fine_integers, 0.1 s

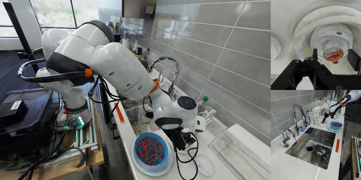R 556 -373 47, 34 4 -94, -10 99 0, 58. Camera 123 -609 634, 33 75 -57, 93 -36 7
55619,-37290,4706,-1448,27892,281,5829

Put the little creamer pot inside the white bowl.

54253,-37311,8182,-1455,27887,294,5756
